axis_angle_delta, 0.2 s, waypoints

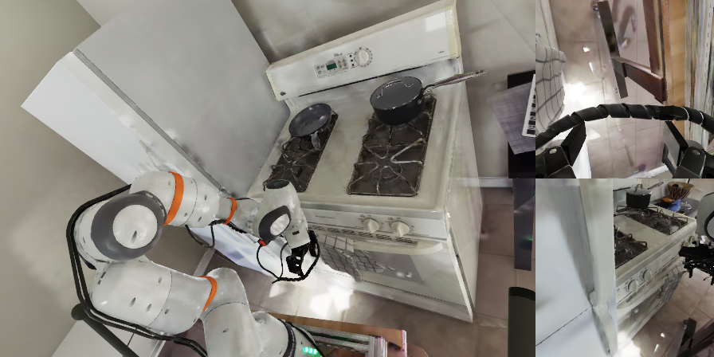R 257 -13 -81, -30 13 -95, -93 19 32, 87. Camera -97 -489 735, 58 57 -59, 26 -81 -53

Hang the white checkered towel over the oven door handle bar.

position: 0.3 -1.3 4.8; rotation: -0.78 -0.48 0.40 5.2; gripper: 8.7
